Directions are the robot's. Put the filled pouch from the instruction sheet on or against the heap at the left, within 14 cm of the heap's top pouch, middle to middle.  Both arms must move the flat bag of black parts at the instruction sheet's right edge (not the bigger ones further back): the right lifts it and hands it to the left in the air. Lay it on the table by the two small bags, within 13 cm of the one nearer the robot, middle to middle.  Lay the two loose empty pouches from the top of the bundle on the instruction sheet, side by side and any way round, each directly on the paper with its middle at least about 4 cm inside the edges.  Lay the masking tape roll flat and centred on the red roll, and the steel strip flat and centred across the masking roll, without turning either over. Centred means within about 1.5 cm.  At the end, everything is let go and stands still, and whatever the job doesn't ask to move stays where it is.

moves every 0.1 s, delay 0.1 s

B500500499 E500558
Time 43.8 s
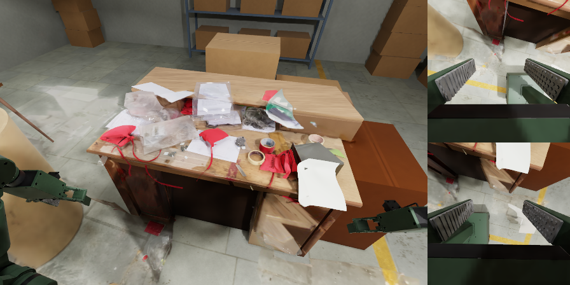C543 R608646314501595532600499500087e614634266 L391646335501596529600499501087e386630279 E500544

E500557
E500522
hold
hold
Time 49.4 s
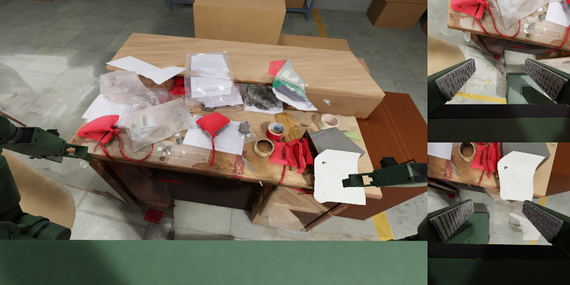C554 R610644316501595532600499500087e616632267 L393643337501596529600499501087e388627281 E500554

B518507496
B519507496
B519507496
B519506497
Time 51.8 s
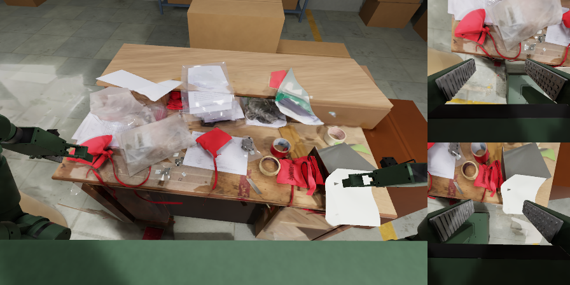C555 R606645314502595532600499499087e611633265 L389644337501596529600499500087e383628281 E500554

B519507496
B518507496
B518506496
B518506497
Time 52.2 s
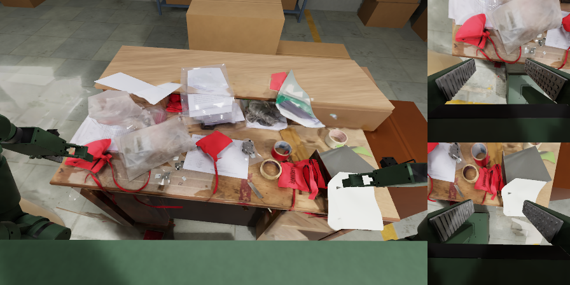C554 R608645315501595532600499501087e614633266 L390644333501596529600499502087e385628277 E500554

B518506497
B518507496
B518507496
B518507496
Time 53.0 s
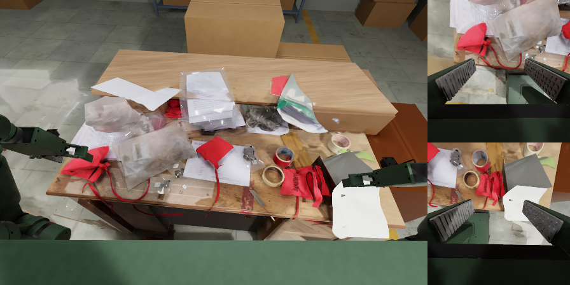C555 R612645314501595532600499500087e618633265 L395644334501596529600499501087e389628278 E500554

B518506496
B518506496
B518507496
B518507496
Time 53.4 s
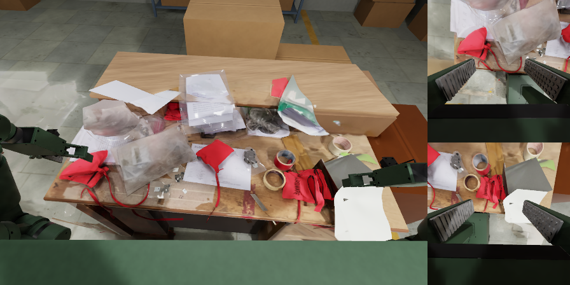C554 R609643315501595532600499500087e616631267 L392642334501596529600499501087e387626278 E500554

B518507496
B518507497
B518507497
B518507496
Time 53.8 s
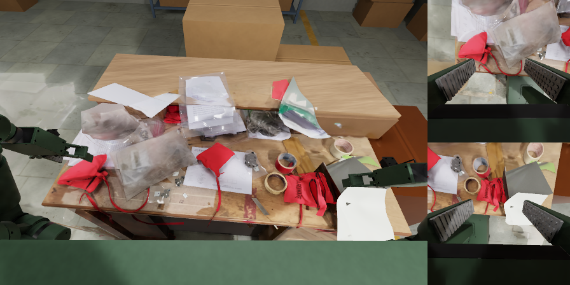C554 R610642314502595532600499499087e616630266 L393641337501596529600499500087e387625281 E500554

B518506496
B518506496
B519506496
B519507496
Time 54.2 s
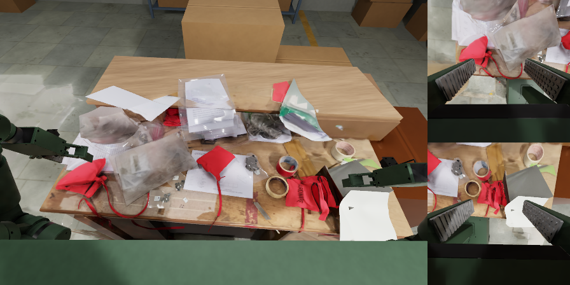C554 R606643314501595532600499500087e612631266 L388642335501596529600499501087e383626279 E500554

B519507496
B518507496
B518507497
B518507497
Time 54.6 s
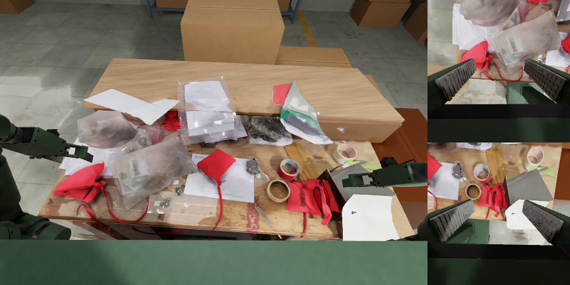C554 R614644318501595532600499500087e621632269 L397643338501596529600499501087e392627282 E500554

B518507496
B518506496
B518506496
B518506496
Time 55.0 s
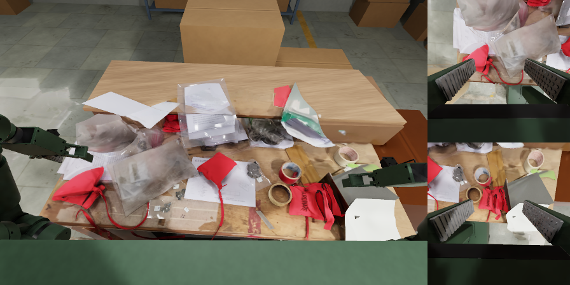C555 R609643315501595532600499500087e615631267 L392643335501596529600499501087e386627279 E500554

B518507496
B518507496
B519507496
B519507496
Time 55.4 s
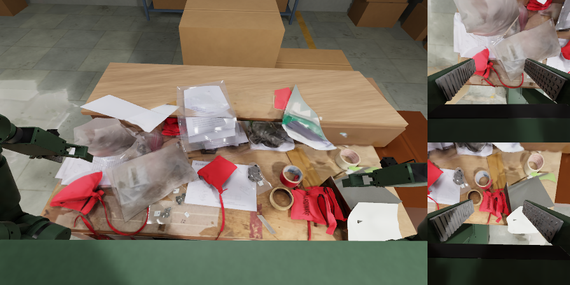C554 R610642314501595532600499501087e617630266 L393642332501596529600499502087e388626276 E500554

B519507496
B518507496
B518507496
B518506496
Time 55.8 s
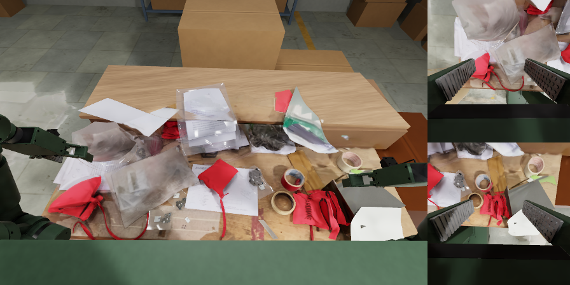C555 R611644316501595532600499500087e618632268 L394643336501596529600499501087e389627280 E500554

B513505497
B509503499
hold
hold
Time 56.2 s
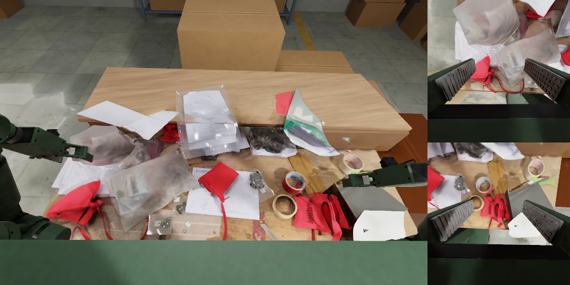C554 R607644315501595532600499501087e614632267 L390643334501596529600499502087e385627278 E500554

hold
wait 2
L511504498503505503500
L522508496506511506500
L532513492509516509500
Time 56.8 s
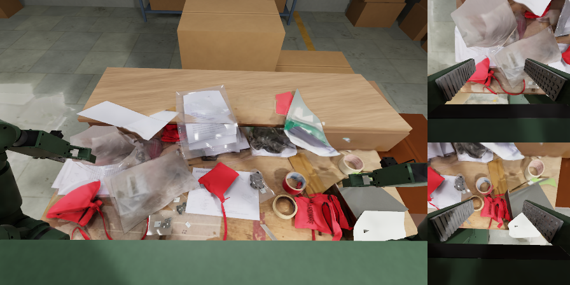C554 R607644315501595532600499501087e614632267 L393644334499595532600502496087e385629275 E500554

L539515491511520511500
L541517489510521511495
L541517489511521511495
L542516489511520510495e504515457
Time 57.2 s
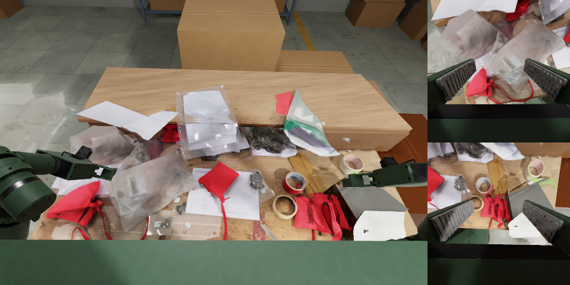C554 R607644315501595532600499501087e614632267 L410649331496587549593521469085e383635261 E500554

L542517488510520511500e502512455
L541517488510520512500
L541517489511520511500
L542519487510520510500e524498413
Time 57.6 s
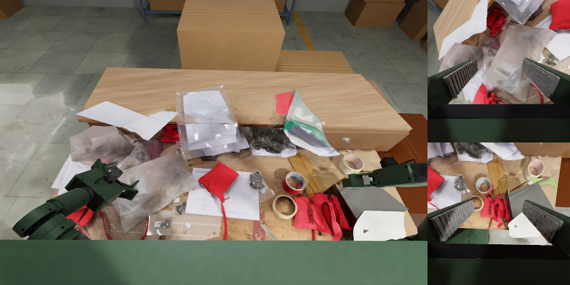C554 R607644315501595532600499501087e614632267 L431656328501574567571547447082e388641234 E500554

L541519486510520511500
L540518487510519511495
L541517489511520512495e484492473
L541517489511520512495e483493483
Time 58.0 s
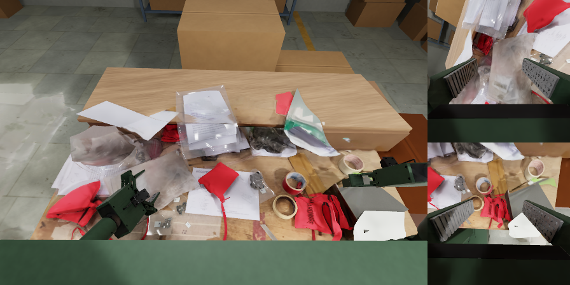C554 R607644315501595532600499501087e614632267 L448662324510564576547564439079e388639213 E500554

L541516489511521512500
L541516490511521511500
L540515491511520511500e492498498
L540515491512520511500e499498495
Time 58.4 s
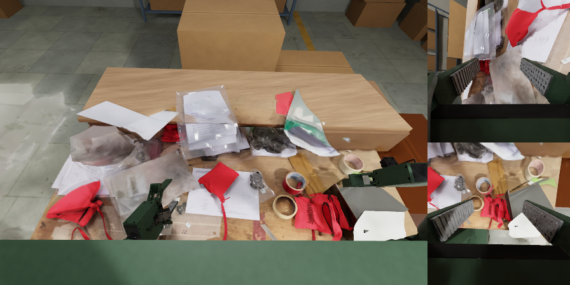C554 R607644315501595532600499501087e614632267 L466668319525554580515580442076e381637212 E500554

L541516490512520511500
L541521495511519511495
L542526500510518511495e508505515
L532535512507511507495e519505510
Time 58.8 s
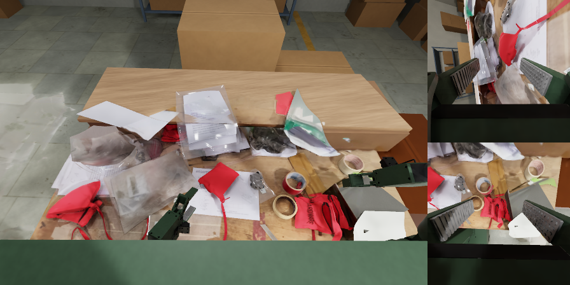C554 R607644315501595532600499501087e614632267 L485677316542545579485589457074e380638216 E500554

L521543521503504502500
L514538521
L509528519e522503505
L505514510e516501496
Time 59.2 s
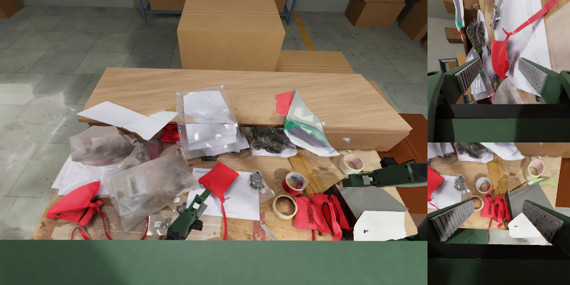C554 R607644315501595532600499501087e614632267 L494693324546543578478590463071e387640222 E500554

L501504502
hold
hold
hold
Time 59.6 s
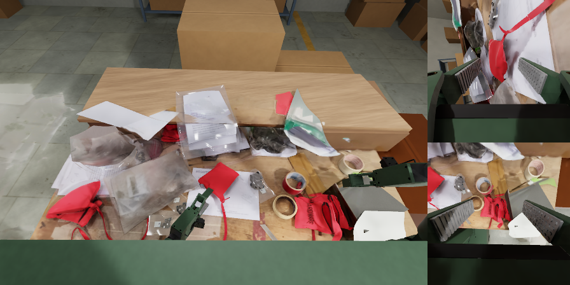C554 R607644315501595532600499501087e614632267 L495696325545543578478590463071e392641222 E500554

L505503509
L511507518
L512507522e522501509
L513507523e524501509
L511507519
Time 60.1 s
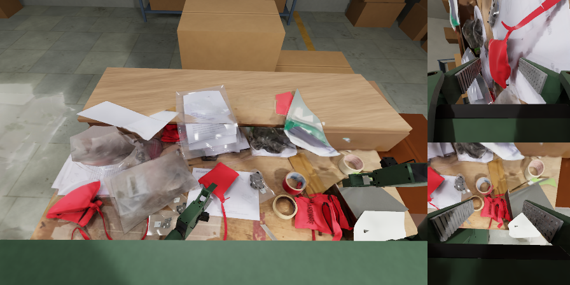C554 R607644315501595532600499501087e614632267 L499698332546543578478590462071e397641226 E500554

L510505517
L509505516
L508505516
L504503508500500500494
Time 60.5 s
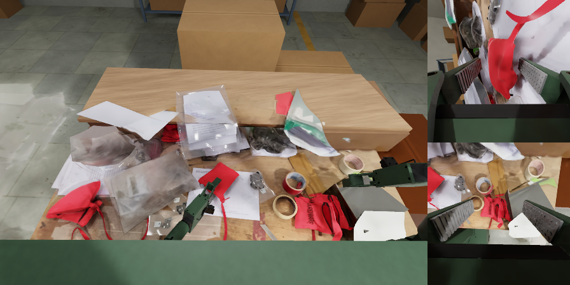C554 R607644315501595532600499501087e614632267 L503701340545543578478590462071e403641232 E500554

L499501500500500500494e504500495
L498503497500500500487e502500493
L498503496500499500492
L498503496500500500489
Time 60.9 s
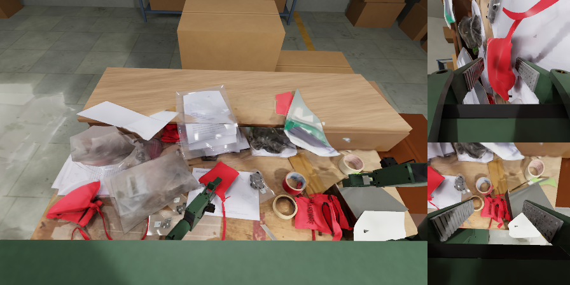C554 R607644315501595532600499501087e614632267 L503702340545543578479590462059e404641232 E500554

L499503496500500500494
L498503497500500500489
L499503497500500500493
L498503498500500501489
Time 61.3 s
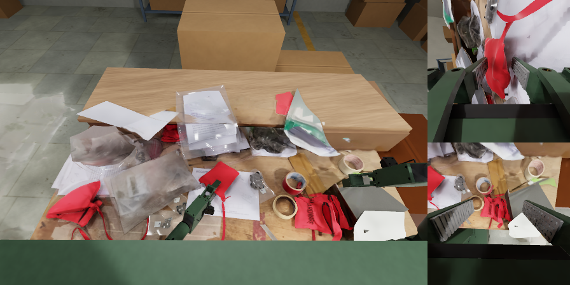C554 R607644315501595532600499501087e614632267 L503704339545543578479590462045e403641232 E500554

L499503498500500500494
L499502498500500500487
L499501499500500500487
L500501499499500500487
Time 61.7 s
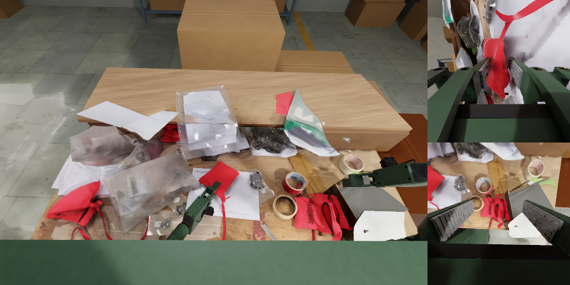C554 R607644315501595532600499501087e614632267 L502704338545543578478590463035e403641232 E500554

L500502500499500500487
L500501500500500500494
L500501499500500500494
L500501499500500500494
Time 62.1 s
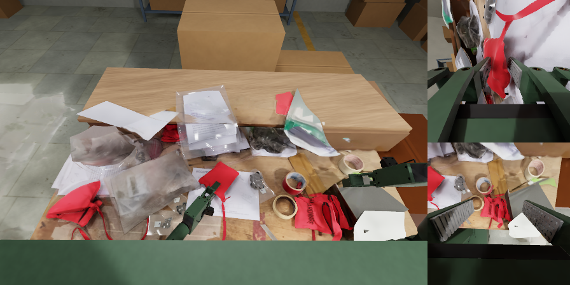C554 R607644315501595532600499501087e614632267 L502704338545543578478590462035e403641232 E500554

L500500500500500500504
hold
hold
L499489494
L499477487
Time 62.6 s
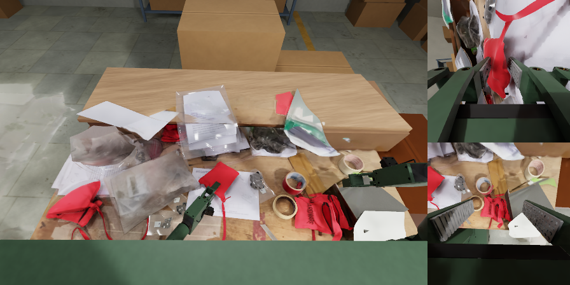C554 R607644315501595532600499501087e614632267 L502703338545543578478590462035e403641230 E500554

L495471480
L490467475
L489470475
L490475477
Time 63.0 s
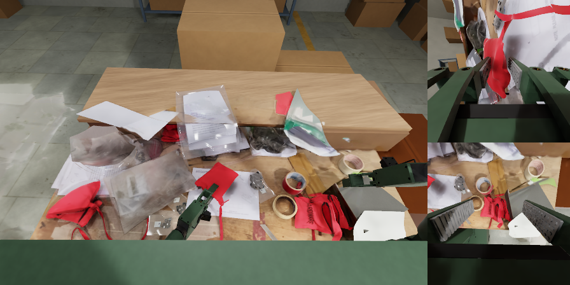C554 R607644315501595532600499501087e614632267 L499691329545543578478590463035e401640217 E500554

L495487488
L500498497e502498493
Le503499496
hold
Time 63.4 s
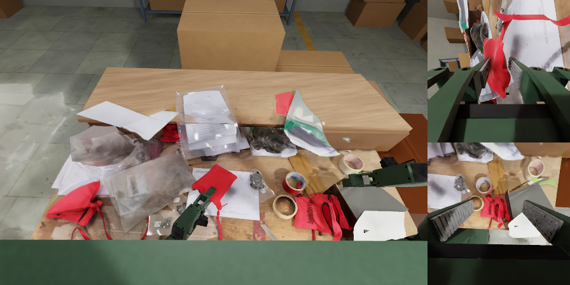C554 R607644315501595532600499501087e614632267 L498686324545544578478590462035e399638210 E500554

hold
hold
hold
hold
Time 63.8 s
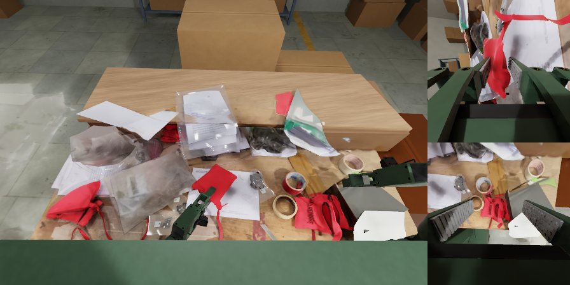C554 R607644315501595532600499501087e614632267 L498686324545544578478590462035e399638210 E500554

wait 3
L485497498499499500500
L471495495499497501500
Re515498498 L459495492498496501500
Re519497497 L449493490497495501500
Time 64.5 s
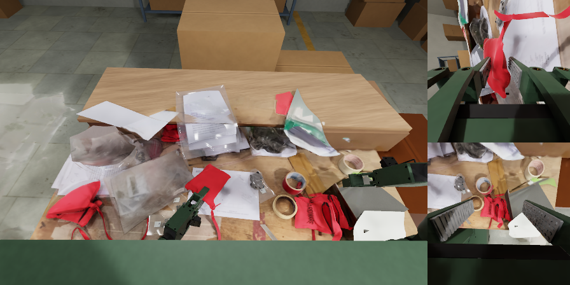C554 R607644315501595532600499501087e614632266 L489684323542545579479589461035e394637206 E500554

R492507502 L446493490497495501500
R479515506501501500500 L447493490497495501500
R469522508 L447493489497495501500
R461527509501500501500 L446492489497495501500
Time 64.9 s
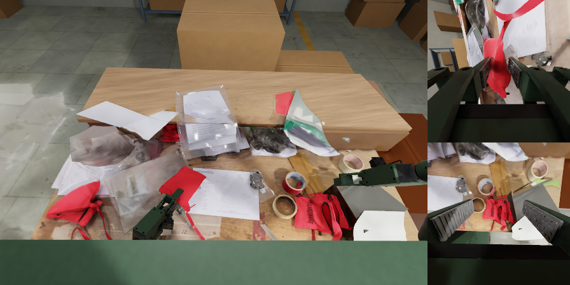C554 R601648318502594533600498500087e616633262 L465680319535549580481587455035e380631198 E500554

R458530509501500501495e498506479 L445492489498495501500
R458531508501500500495 L446493489498495501500
R459531508500501501494 L447494490497494502500
R457532508500501501500 L445493490496493501500
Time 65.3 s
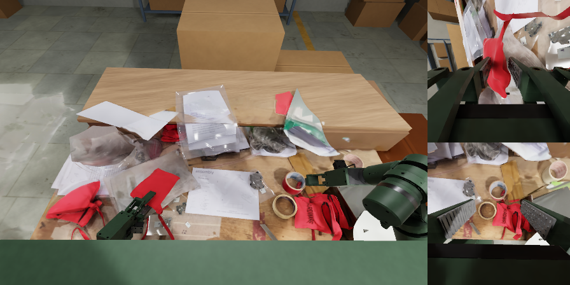C554 R582661324502593537600498499080e611636255 L438676315526552581484585450035e364621190 E500554

R457532508 L445495493496492501500e470475493
R457533507500500501500 L445496495495490501500e473477496
R458533507501501502500 L445498498494488500500
R457533507 L444500500494486500500
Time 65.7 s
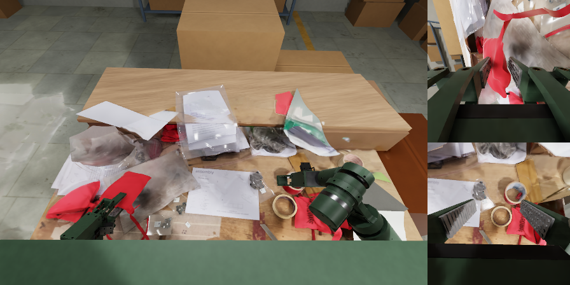C554 R566671329502592539600498498080e605637253 L417674313515558580491582443035e355613187 E500554

R459534507500501502495 L447501504493483500500
R460534507500502502495 L449503507492482500500
R472541508 L453503510493482500500e501517520
R482547512 L455504511493481500500e504523526
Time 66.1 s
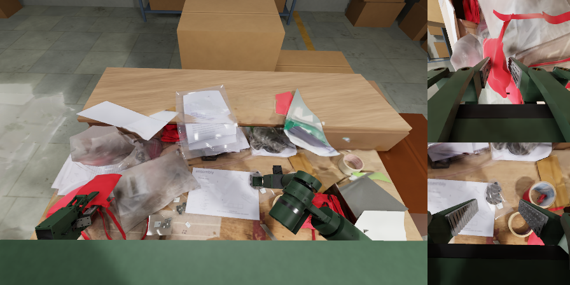C554 R549684335502591542600499498075e598637253 L393676315494567574507574433035e354613189 E500554

R494542509 L459504513493481499500
R500535506 L458504514493481499500
R501522501 L459509522492483499500
R501510495 L460514529491486498500
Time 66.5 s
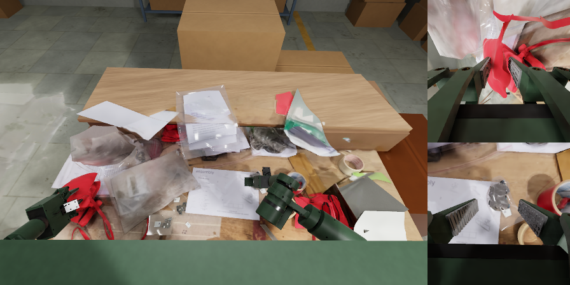C554 R546698341502591542600498498074e597637254 L373679319475576560528565429034e356623203 E500554

R500507494 L469516536492493497500
R500507494 L477519540493498497500
R500507494 L484516532496499498500
R500507494 L489512521498499499500
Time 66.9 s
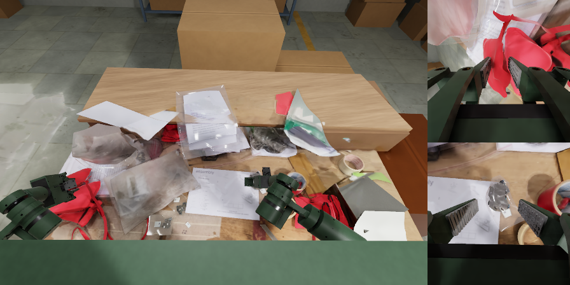C554 R547698341502591541600499498074e597637254 L361688334473584548537555425033e353628224 E500554

R500504497 L492512515499500499504
R500503498 L494511513
R501502499 L495506507499500500514
R500501499 L497501505499500500511
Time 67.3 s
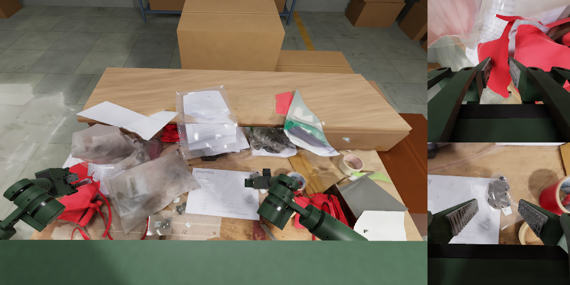C554 R547699340501592540600500497074e598637254 L358692340474585547538553424033e352628230 E500554

L498499505500500500515
L498499504500500500508
L499499502500500501506
hold
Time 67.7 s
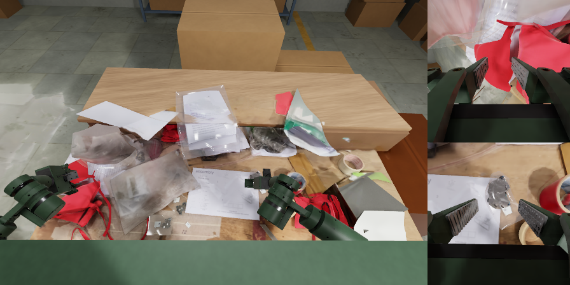C554 R547700340501592540600500496074e598637254 L357692342474585546537553424046e352628232 E500554

hold
hold
hold
hold
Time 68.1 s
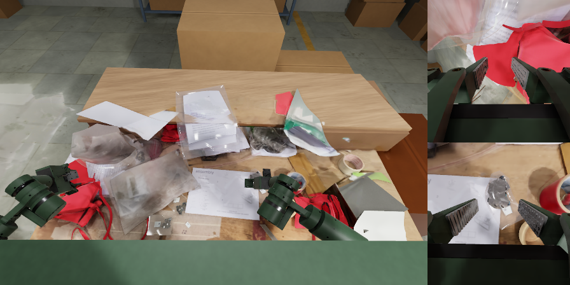C554 R546700340501592540600500496074e598637254 L357692342473585546537553424046e352628232 E500554

hold
hold
hold
hold
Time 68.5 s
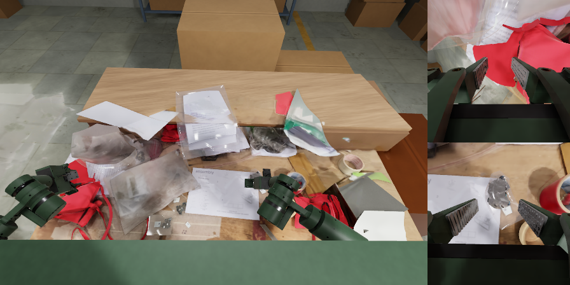C554 R546700340501592540600500496074e598637254 L357692342473585546537553424046e352628232 E500554

R501509504501500500500 L503489494
R501519508 L507478487
R502520508 L521475483499497496500
R502517508 L533475482498495493500
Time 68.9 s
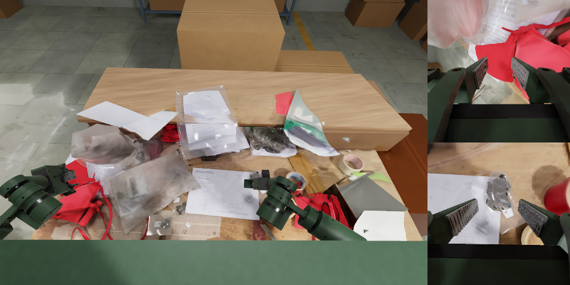C554 R547705342501591541600500497074e599637254 L360686338474585545539552424046e353628231 E500554

R501514507 L543481485498494490500
R501512506 L550490488497492487500
R500507503501500499495 L552492489496491486500
R500502501501500499495 L553492489496492487500
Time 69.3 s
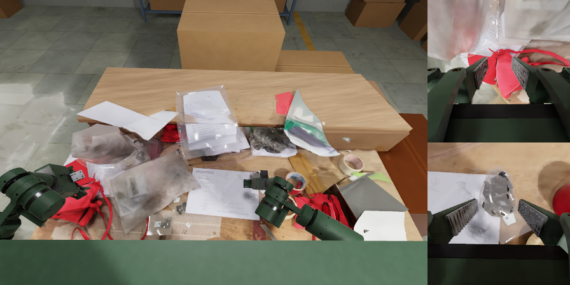C554 R547711345502591541600500496074e599636255 L382679330485591537557539428046e365634238 E500554

R500500500500500500491 L553492489496492487500
R500500500500500500491 L551492489496491486500
R500500500500500500491 L552492488496491486500
R500500500500500500491 L553492488496492487500
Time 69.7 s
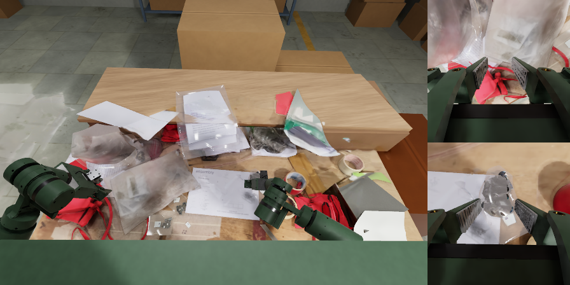C554 R547711345502591542600500496062e598636255 L401676325497595531571524434046e379639244 E500554

R500500500500500500491 L551492489496492487500
R500500500500500500491 L550492489496491487500
R500500500500500500491 L541494491497493490500
R500500500500500500491 L533495492498495492500
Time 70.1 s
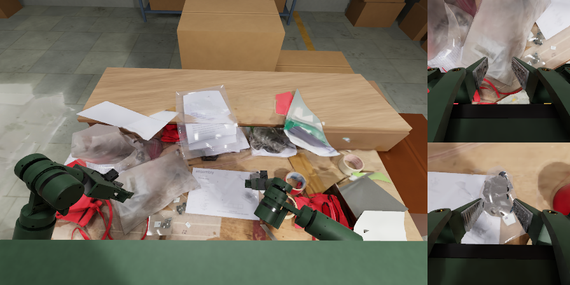C554 R547711345502591542600500496057e598636255 L423673320512596526582505443046e395641246 E500554

R500500500500500500495 L517497495499497495500
R500501500500500500495 L504499499
R500501500500500500495
R501500500500500500505
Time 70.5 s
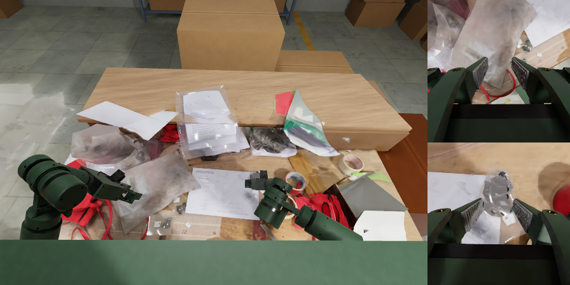C554 R547711345502591542600500496057e598636255 L429672319516595525584500446046e400641245 E500554

hold
R500488500 L509501500500507500505
R500476500 L519502500500514499505
R494471498500498501500 L527502500500520498508
R490471494501495501500 L533502500501524497506
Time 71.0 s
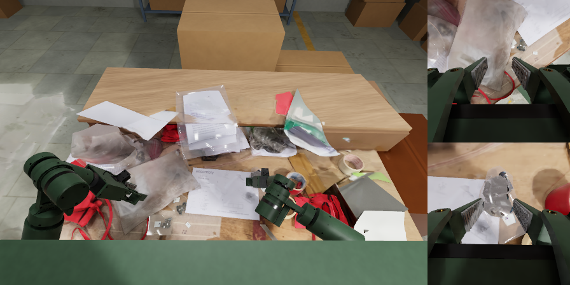C554 R547704344502591541600499497057e599636256 L435673318521595522575498434049e399640247 E500554

R479479485502487501500 L535501501501526497508
R470489477503481501500 L534502500500526498506
R468492474503480502500 L535502500500526497507
R467493473503479502500 L535502500501525497506
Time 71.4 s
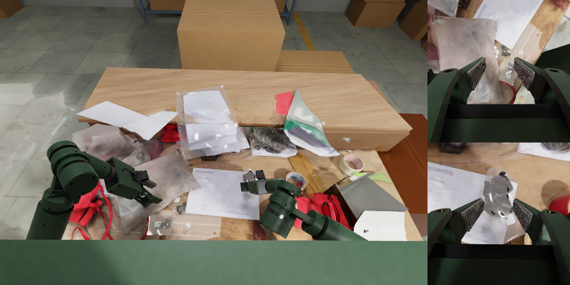C554 R535696335489589544597501522057e601637253 L453674318534594510538496408056e398638257 E500554

R467493473503479501500 L535501501501525497507
R467494473503480501500 L535501501500526497506
R467493474503480502500 L535502501500526498508
R468493474503479502500 L535501501501525498506
